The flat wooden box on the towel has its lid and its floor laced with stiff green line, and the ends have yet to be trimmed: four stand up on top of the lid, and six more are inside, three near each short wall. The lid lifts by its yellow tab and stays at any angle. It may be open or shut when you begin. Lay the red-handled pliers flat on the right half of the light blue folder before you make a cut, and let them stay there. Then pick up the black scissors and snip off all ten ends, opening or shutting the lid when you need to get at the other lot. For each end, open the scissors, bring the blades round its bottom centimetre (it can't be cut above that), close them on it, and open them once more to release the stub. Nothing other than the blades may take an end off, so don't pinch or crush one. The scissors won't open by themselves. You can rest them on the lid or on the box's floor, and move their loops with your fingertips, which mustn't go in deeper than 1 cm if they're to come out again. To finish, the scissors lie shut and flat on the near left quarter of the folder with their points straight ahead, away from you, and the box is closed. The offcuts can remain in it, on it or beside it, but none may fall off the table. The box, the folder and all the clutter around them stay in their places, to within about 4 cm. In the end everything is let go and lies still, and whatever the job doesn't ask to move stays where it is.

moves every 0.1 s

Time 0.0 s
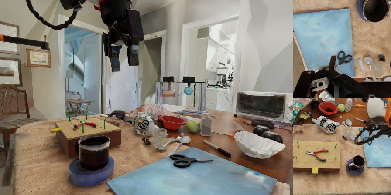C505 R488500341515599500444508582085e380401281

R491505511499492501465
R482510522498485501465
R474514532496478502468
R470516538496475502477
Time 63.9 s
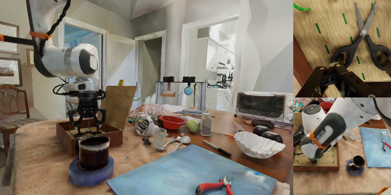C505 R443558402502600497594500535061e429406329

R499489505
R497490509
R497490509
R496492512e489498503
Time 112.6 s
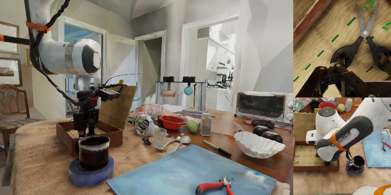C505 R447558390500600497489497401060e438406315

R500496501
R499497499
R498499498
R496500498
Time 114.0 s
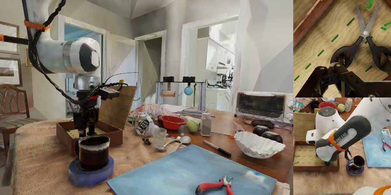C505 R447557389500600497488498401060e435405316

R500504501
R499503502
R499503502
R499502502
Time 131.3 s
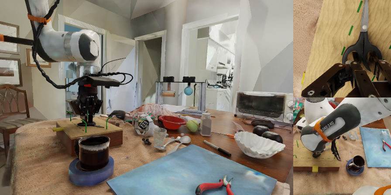C505 R443547401500600497448497415019e431403316

hold
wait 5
R501501497500500500514
R503501496500500500510
R503501496500500500510
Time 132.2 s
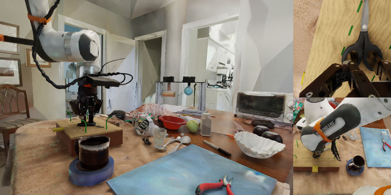C505 R443547401500600497448497415027e431403316

R504501496
R504501496
R504501496
R504501496
R504501496
R504501496
R504501496
R504500496
R503500496
R503500496
R503500496
R503500496
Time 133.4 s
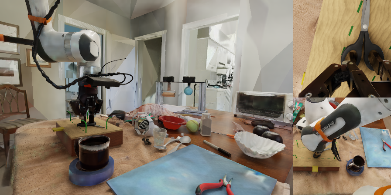C505 R443547401499600497448497415029e431403316

R504502495500500499519
R506503494500500499519
R505503495500500499517
R505502496500500499509
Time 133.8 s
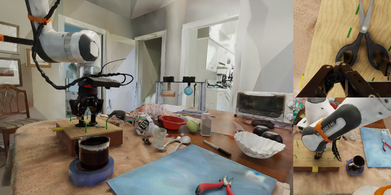C505 R443547400499600497447497415048e431403316

R500500500500500500500
R500500500
hold
hold
R500501500500500500513
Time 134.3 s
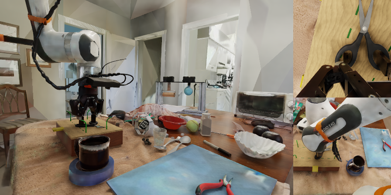C505 R443547400499600497447497415049e431403316

R501502499500500500513
R501502500500500500511
R499501501
R498501502
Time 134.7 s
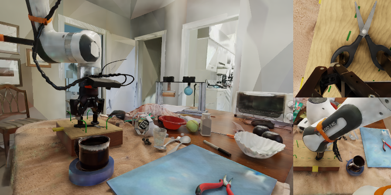C505 R444548399499600497447497415061e431403316

R498501502
R498501502
R498501502
R498501502
R498501502
R498501502
R498501502
R498501502
R498501502
R498501502
R498494502
R498487502
R498487502
R499488502
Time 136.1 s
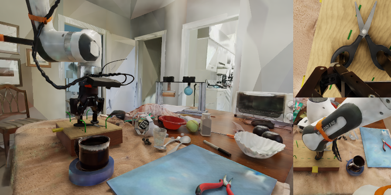C505 R443547400498600497447497415061e431403315

R505490497
R509492494499499498500
R511492493499498497500
R511493493499499497500
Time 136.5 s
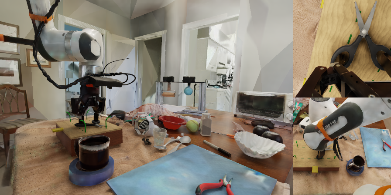C505 R445546398498600497447497415061e431402315

R510493494
R510493495
R509493496
R508494497
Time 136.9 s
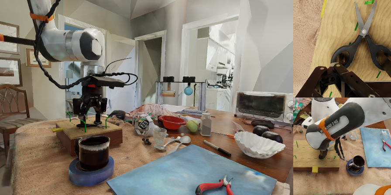C505 R448547397499600497447497415061e430402314

R507495498
R505495499
R504494500
R504494501
